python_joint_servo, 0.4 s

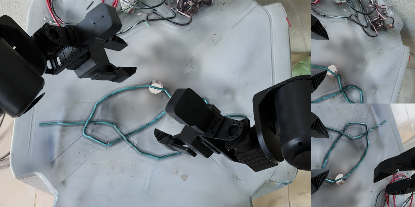R joints -25 -38 27 -141 -92 89 -33, 306 -33 122, 30 54 -78, 87 -49 -1, 55. L joints -41 40 -40 -125 26 78 -38, 444 59 119, 23 -57 -79, -93 -38 0, 54. Camera 160 -7 867, 24 0 -97, 2 -100 1
right.servo_j([-0.440, -0.661, 0.463, -2.456, -1.598, 1.557, -0.578])
right.gripper.move(0.055)
left.servo_j([-0.708, 0.697, -0.690, -2.177, 0.457, 1.354, -0.670])
left.gripper.move(0.054)

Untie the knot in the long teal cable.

right.servo_j([-0.664, -0.675, 0.751, -2.383, -1.875, 1.487, -0.832])
right.gripper.move(0.045)
left.servo_j([-0.855, 0.686, -0.852, -2.159, 0.434, 1.367, -0.746])
left.gripper.move(0.045)
